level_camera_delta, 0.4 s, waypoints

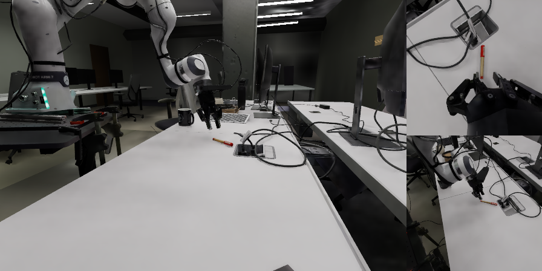R 49 222 1000, 25 91 -34, -80 -1 -60, 46. Camera 288, 0 25 97, 100 1 0

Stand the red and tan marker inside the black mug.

R504550503500505500501
